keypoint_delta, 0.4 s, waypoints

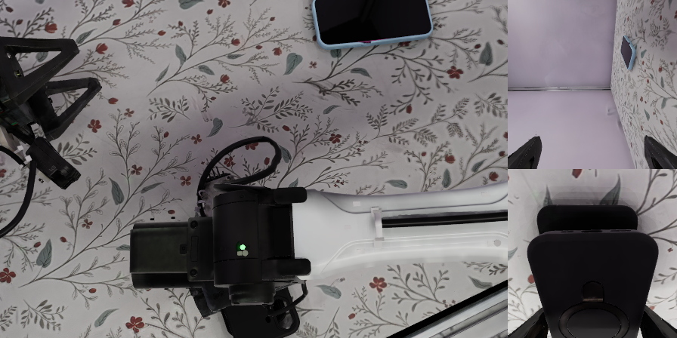R -4 713 68, -2 100 0, 94 2 35, 75. L -181 611 269, 90 -1 44, 0 100 1, 94. Camera 746, 1 97 26, 100 -1 0

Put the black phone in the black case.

R491507511537501516461501484 L500500500500504500500495500
